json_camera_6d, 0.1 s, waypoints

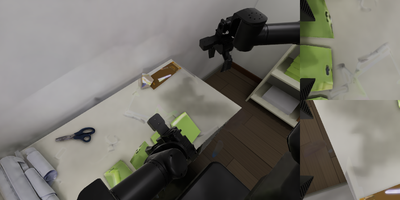R 356 -180 871, 13 53 84, -31 -78 54, 108. L 33 190 753, -27 28 92, 75 -54 38, 108. Camera 775, 0 -57 -82
{"right": {"position": [0.356, -0.180, 0.871], "rotation": [-0.942, 0.330, -0.062, -0.309, -0.780, 0.544], "gripper": 0.108}, "left": {"position": [0.033, 0.190, 0.753], "rotation": [-0.600, -0.797, 0.062, 0.753, -0.537, 0.380], "gripper": 0.108}}

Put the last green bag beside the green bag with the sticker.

{"right": {"position": [0.356, -0.180, 0.871], "rotation": [-0.942, 0.331, -0.062, -0.310, -0.780, 0.543], "gripper": 0.108}, "left": {"position": [0.000, 0.183, 0.734], "rotation": [-0.604, -0.796, 0.053, 0.749, -0.543, 0.379], "gripper": 0.108}}
